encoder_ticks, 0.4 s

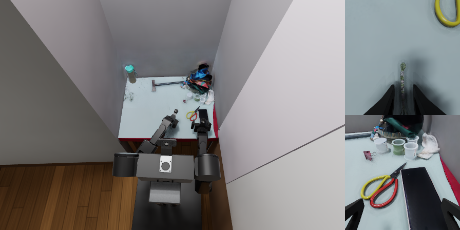R joints 5 4 -2 -106 -6 -1 31, 438 -230 84, 94 0 -35, -2 -100 -4, 99. L joints 18 3 -32 87 7 4 -74, 448 -23 30, 44 -25 -86, -48 -88 1, 23. Camera -189 -35 1363, 46 2 -89, 4 -100 0
2105,2091,2030,842,1979,2039,2406,99,2256,2078,1688,3037,2128,2097,1210,23

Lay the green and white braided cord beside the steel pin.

2105,2091,2030,842,1979,2039,2406,99,2253,2077,1683,3026,2122,2103,1220,23
